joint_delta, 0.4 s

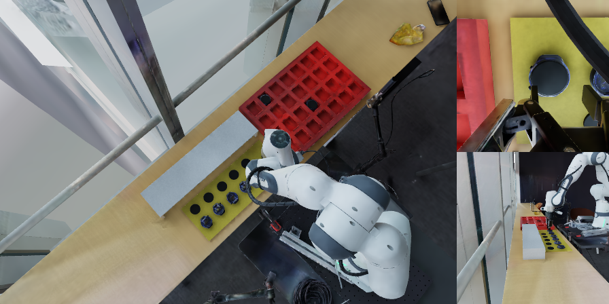R joints 36 28 -32 -136 40 158 -31, 494 -12 39, 2 0 -100, -2 100 0, 53. Camera 341 362 1466, 20 -19 -96, -67 -74 1

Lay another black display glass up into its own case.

R544535484575464442591511
